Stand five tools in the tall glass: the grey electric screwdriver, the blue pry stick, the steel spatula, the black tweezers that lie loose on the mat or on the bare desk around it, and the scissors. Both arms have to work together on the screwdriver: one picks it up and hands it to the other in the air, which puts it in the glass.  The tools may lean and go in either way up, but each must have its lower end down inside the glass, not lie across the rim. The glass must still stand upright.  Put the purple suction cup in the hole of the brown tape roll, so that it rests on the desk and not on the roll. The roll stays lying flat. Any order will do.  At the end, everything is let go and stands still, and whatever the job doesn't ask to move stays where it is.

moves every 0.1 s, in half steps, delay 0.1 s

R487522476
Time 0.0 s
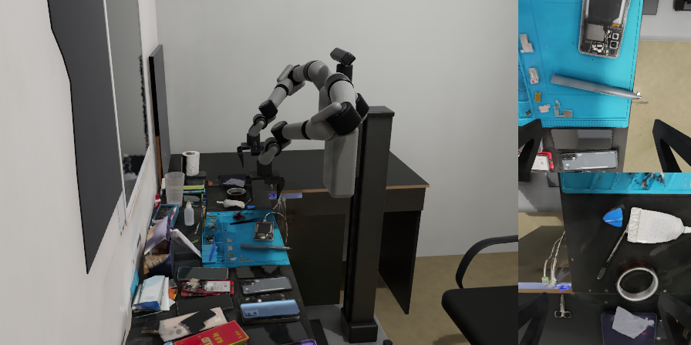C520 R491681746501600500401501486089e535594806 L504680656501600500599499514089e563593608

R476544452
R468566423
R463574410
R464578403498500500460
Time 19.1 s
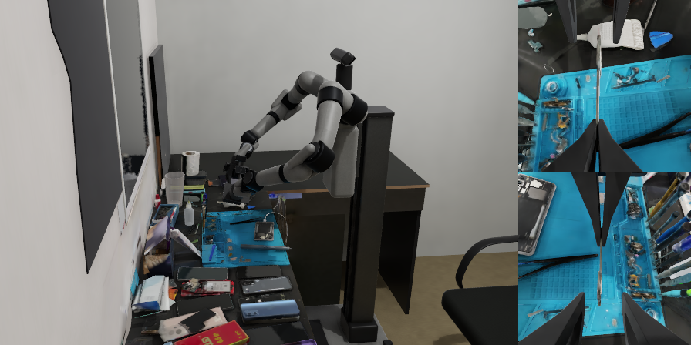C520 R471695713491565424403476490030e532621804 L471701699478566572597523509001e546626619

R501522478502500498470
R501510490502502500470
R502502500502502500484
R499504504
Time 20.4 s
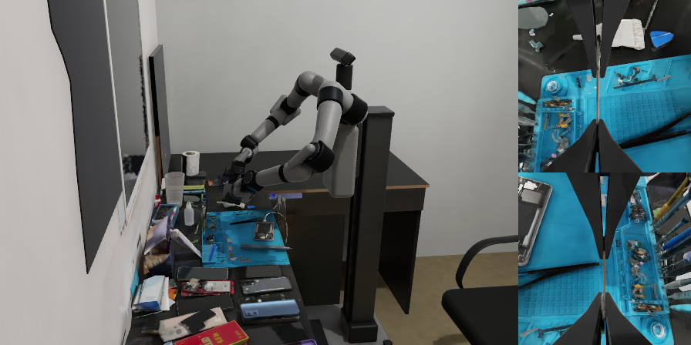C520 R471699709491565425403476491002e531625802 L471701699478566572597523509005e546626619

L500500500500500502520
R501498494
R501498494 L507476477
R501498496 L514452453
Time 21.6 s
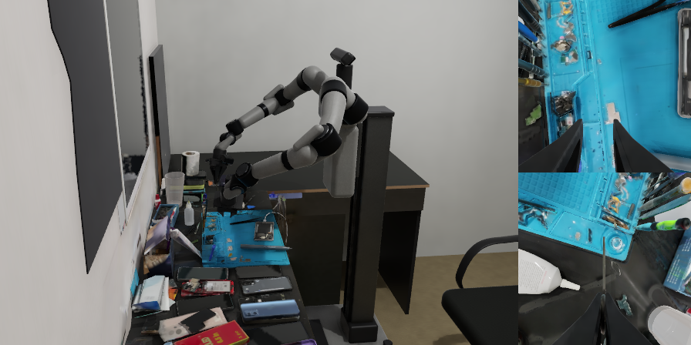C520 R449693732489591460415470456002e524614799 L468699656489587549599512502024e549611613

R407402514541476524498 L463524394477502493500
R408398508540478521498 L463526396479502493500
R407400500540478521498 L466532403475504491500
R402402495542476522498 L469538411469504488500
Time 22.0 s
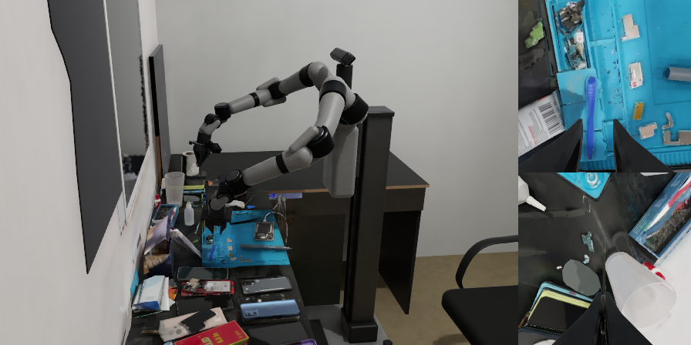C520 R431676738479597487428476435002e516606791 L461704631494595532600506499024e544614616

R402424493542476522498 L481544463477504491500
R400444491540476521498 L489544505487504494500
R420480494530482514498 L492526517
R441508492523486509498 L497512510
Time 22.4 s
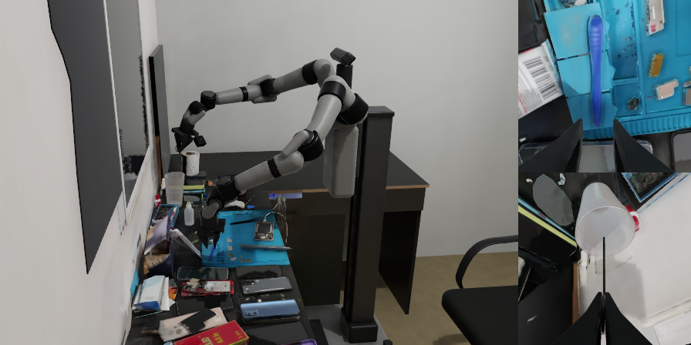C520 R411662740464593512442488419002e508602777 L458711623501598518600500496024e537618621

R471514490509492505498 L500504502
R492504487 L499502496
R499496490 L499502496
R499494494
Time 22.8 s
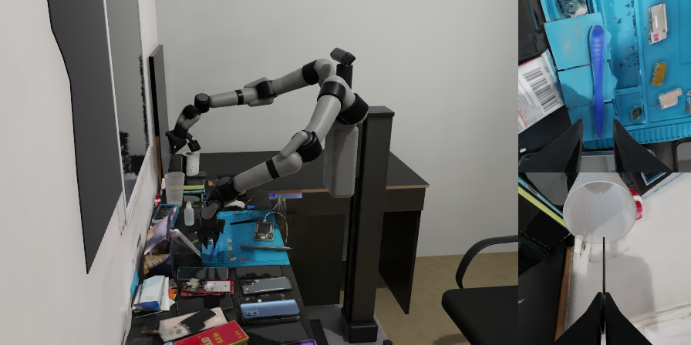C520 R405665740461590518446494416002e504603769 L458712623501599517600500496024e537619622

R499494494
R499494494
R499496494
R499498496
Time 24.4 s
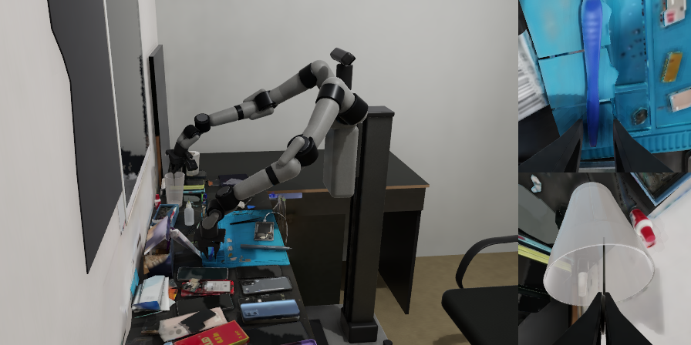C520 R405688740464592516433487427002e503614763 L459720621502599516600499498024e534623625

R493542489 L499504508502500500476
R497544492 L501504508502500500476
R505536491500498498514 L501506506502500500490
R509524489500498498509 L501504504500502500495
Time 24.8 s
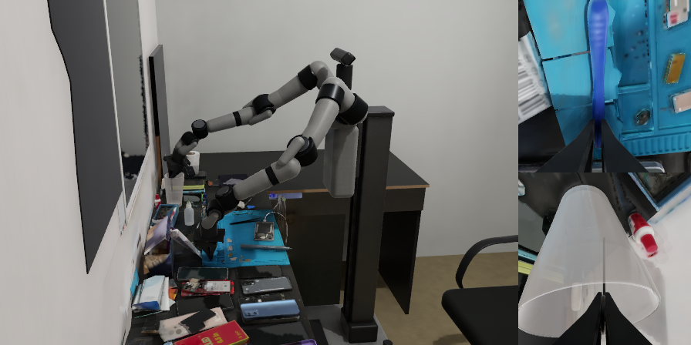C520 R402694740463591516433486427003e502616755 L458720621501599517600499498005e534624626

R506510497500500498506 L503504504500500500495
R504506501 L501504504500500500495
R504504501 L504504503
R502504500 L504504503
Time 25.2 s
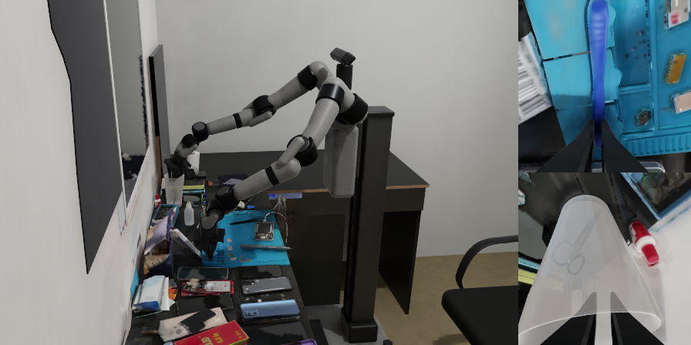C520 R403696739463592515434486427011e502618754 L458720621501599517600500498005e534624626

R504504503 L504504503
R502502502 L504504501
R502502502 L504504501
L504504501
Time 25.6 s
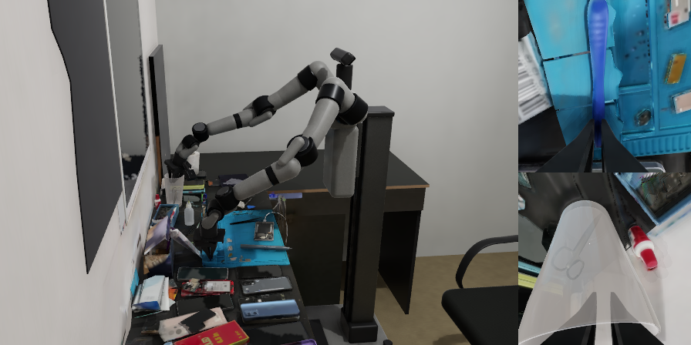C520 R403696738464592515434486426011e502617754 L458720621501599517600500498005e534624625

L504504503
L504504501
L504504501
L504504501
L504504501
R500472500 L502488500
R500444500 L500470500
R498414502495496505500 L496456499
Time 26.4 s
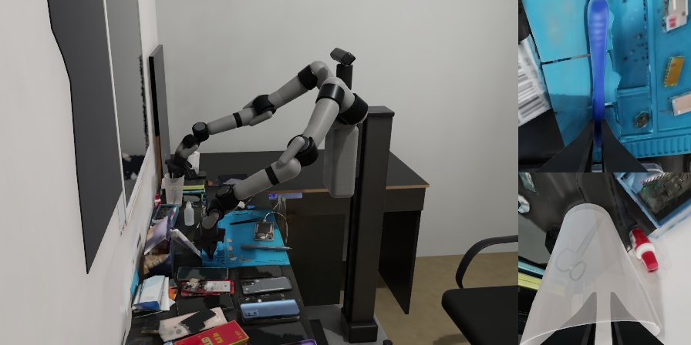C520 R405694737466593515434488426011e503614757 L459720623502598518600499497005e535622624

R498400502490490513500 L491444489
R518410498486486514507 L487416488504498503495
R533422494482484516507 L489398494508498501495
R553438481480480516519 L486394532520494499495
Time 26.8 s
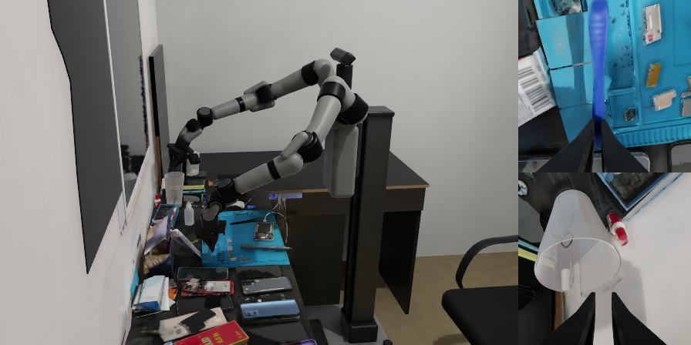C520 R407677734457590504442476422015e506606770 L460711624502598521600498498005e537618621

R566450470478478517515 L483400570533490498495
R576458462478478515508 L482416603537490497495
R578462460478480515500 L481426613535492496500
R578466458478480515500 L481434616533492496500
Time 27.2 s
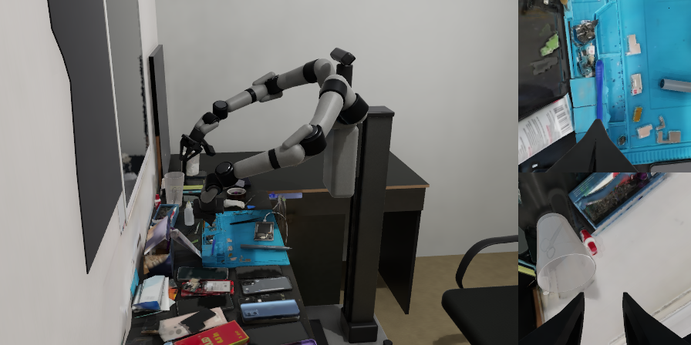C520 R422666725447582479462455419031e515599787 L457694642503589545600494505000e539612618

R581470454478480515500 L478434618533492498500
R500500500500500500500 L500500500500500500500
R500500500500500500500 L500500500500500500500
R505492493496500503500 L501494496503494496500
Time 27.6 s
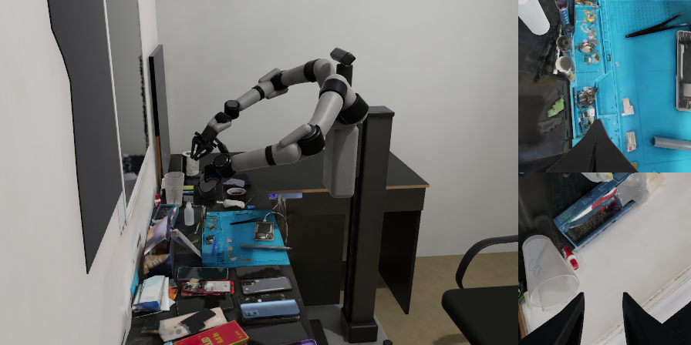C520 R429663721445578471469449420031e519596793 L456689654504584554599492506000e539613619

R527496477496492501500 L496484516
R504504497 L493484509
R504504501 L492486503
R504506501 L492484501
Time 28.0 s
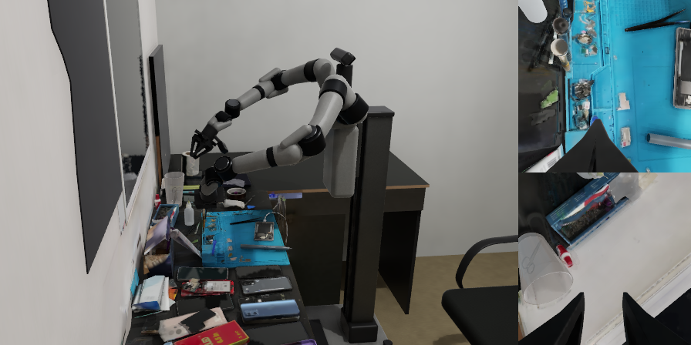C520 R430662719444577468471446421031e519596793 L457690653504583555599489509000e539613619

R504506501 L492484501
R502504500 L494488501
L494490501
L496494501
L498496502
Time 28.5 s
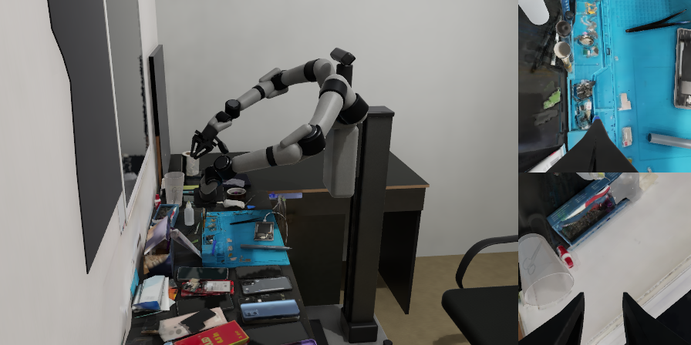C520 R431662719445577468471447421031e519596793 L456689653503583555599490509000e539613619

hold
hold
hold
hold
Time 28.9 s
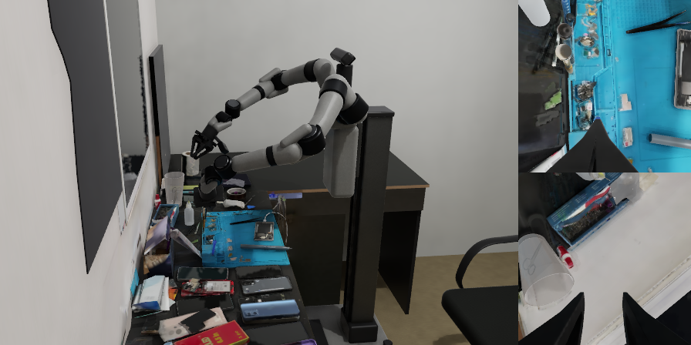C520 R431662719445577468471447421031e519596793 L456689654503583555599490509000e539612619

hold
L504532472478502501514
L509562447455504504509
L515590431439504504519
L515598429435506504512
L510588453445506503508
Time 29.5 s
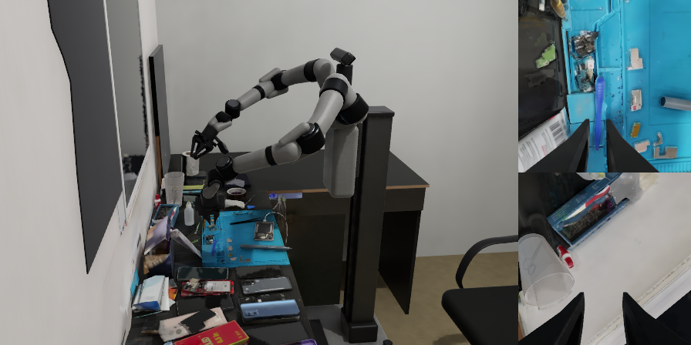C520 R431662719445577468471447421031e519596793 L458701643502597525600496508016e538612620

L505574474455504504500
L502542486475502503500
L504518497494500499500
L501506492
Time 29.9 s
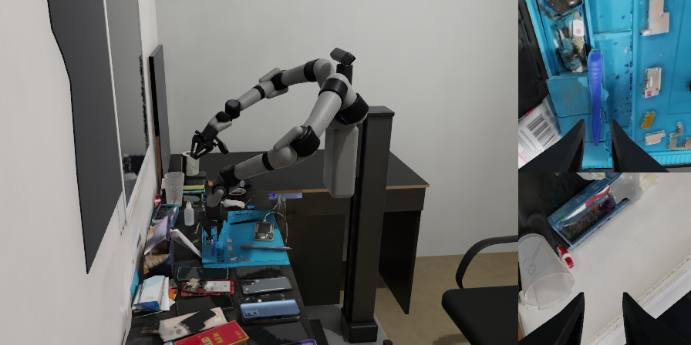C520 R431662719445577468471447421031e519596793 L459713639501600501600499504021e535615624

L501504490
L503504490
L505504493
L503504494
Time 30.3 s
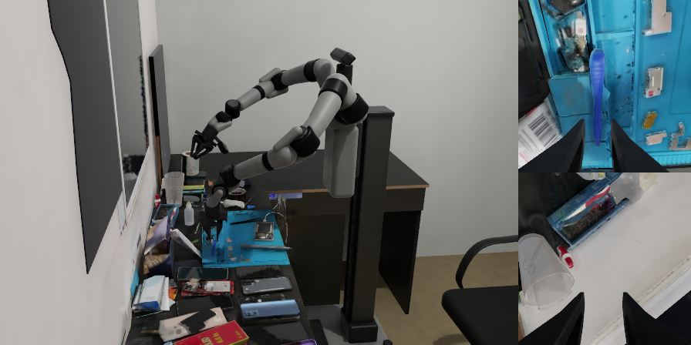C520 R431662719445577468471447421031e519596793 L459713639501600501600499505021e535615624

L503504496
hold
hold
hold
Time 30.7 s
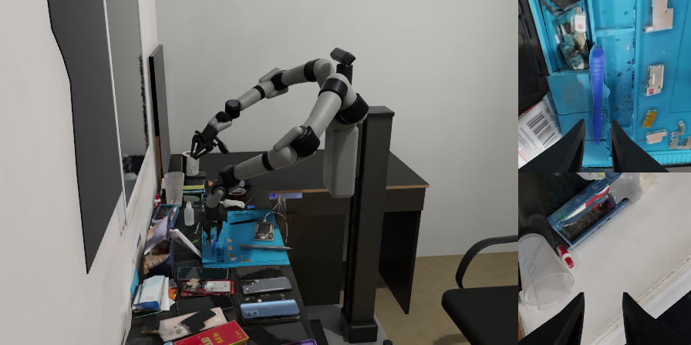C520 R431662719445577468471447421031e519596793 L459713638501600500600499505021e535616624

L500518502
L497536504
L499538504
L500530512
L497518508
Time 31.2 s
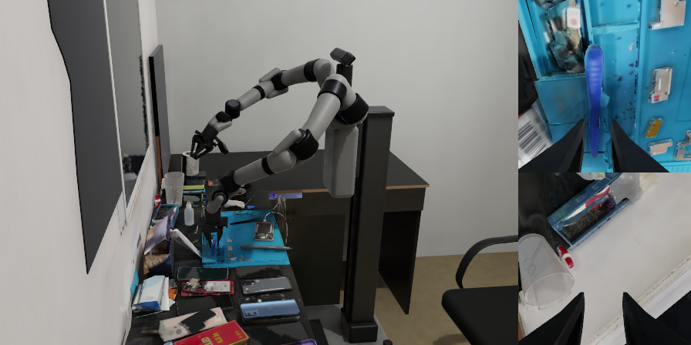C520 R431662719445577468471447421031e519596793 L460719637502600500600498506021e534619626

L496514501
L498510502
L499506504
L499504504
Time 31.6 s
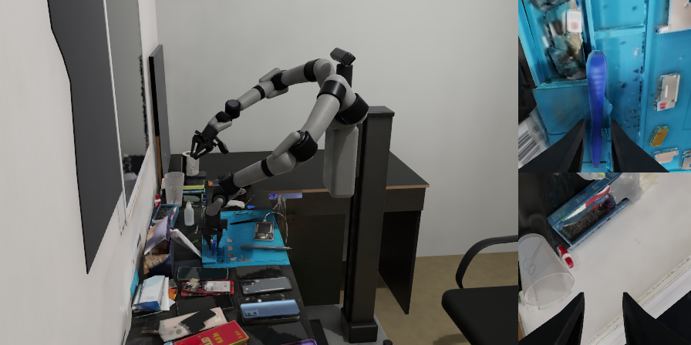C520 R431662719445577468471447421031e519596793 L459720637501600500600499506020e533620627

L499504504
L499504504
L499504504500502500486
L500504502500502500486
L504504503500500500494
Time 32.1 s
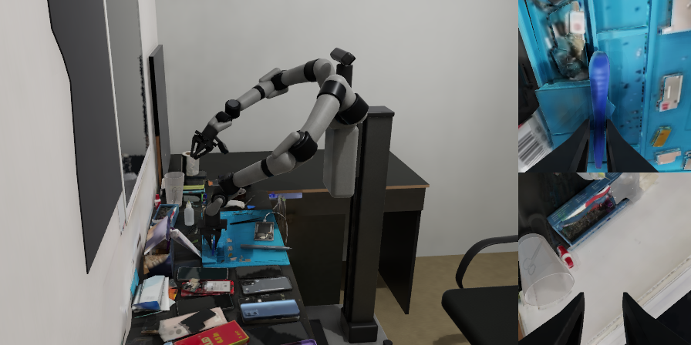C520 R431662719445577468471447421031e519596793 L458720638500600500600500505010e533620627

L504504501
L504504501
L504504499
L504504501
L504504499
L504504499
L502504500
L502504500
L504504501
L504504501
L504502501
L504504501
R510496487496496503500 L502468500502500498500
R520494474493492507500 L500432502504500499500
R526492471491490509500 L492392515518498500500
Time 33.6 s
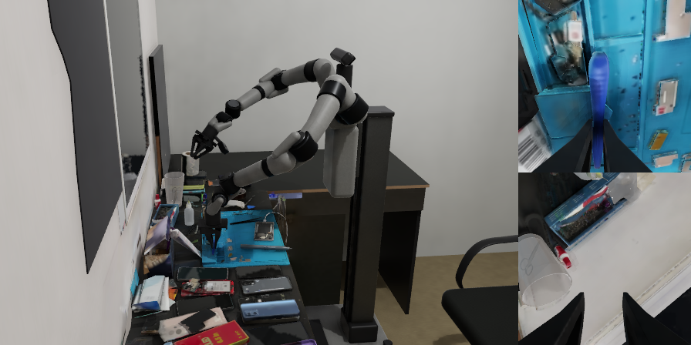C520 R431662718444575466473445421031e520596793 L460719639502600502600498505008e534619626

R526494469491490509500 L475362519529494506500
R524494471491490511500 L470364541538494505500
R526494469491488511500 L476382559540494503500
R531494466491486511500 L475400585540494503500
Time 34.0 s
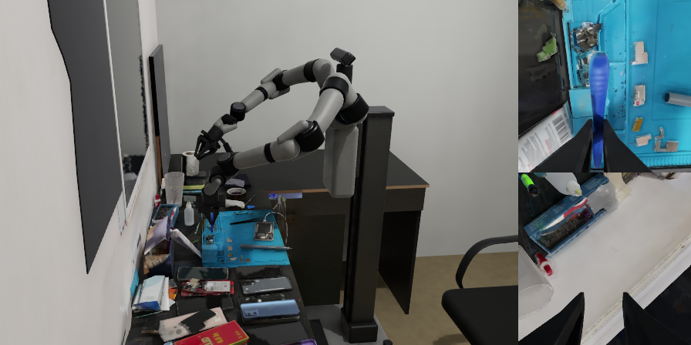C520 R437660710441568456485437423031e521597795 L456694648499596528599498511008e538609620

R529492465491488511500 L475412602540496503500
R529492465489488511500 L468420607538496503500
R527492467489488511500 L465428614538498503500
R523494475493492509500 L467440617534498500500
